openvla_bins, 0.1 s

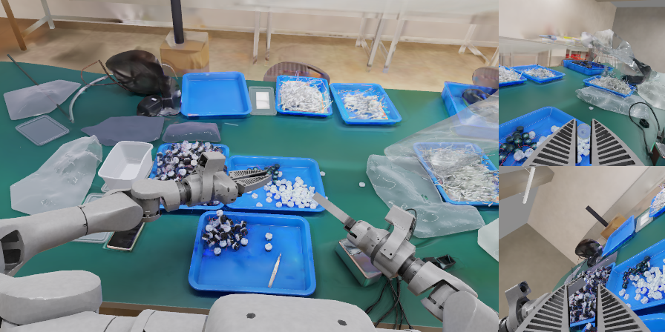R 182 87 880, -63 -51 59, 50 31 81, 36. L 43 30 984, 83 -14 54, 54 45 -72, 17. Camera 852, 4 -75 -66

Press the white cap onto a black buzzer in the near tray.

126 125 131 121 116 133 75 130 126 124 133 135 126 3
